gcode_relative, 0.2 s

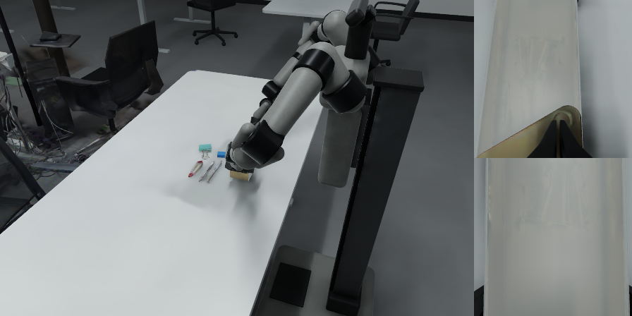R 313 -132 18, 1 50 -87, 100 -1 0, 74. L 294 12 49, -2 -70 -71, -100 0 2, 2. Camera -34 1058 870, 27 -77 -58, -95 -33 0

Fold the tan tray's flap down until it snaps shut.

T1 G91 G1 X0.0 Y0.0 Z0.0 A0.0 B0.0 C0.0 S68.0
T2 G91 G1 X0.0 Y0.5 Z-2.7 A0.0 B0.0 C0.0 S2.4
